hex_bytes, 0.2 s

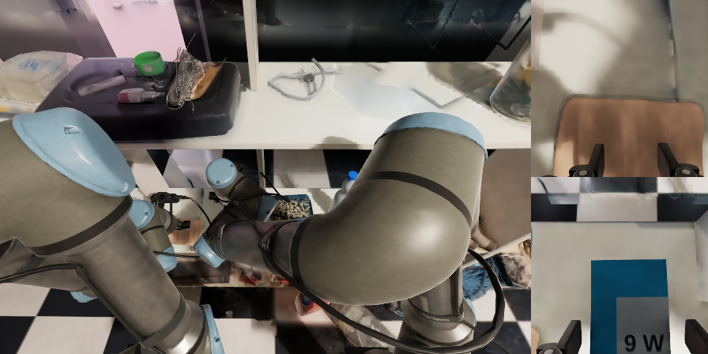R -118 760 454, -1 95 31, 100 0 2, 87. L -325 820 384, 0 94 34, 100 0 -1, 48. Camera 868, 0 80 60, 100 0 0

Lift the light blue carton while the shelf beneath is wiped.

7FF80164880080080000080A80165C800800800752
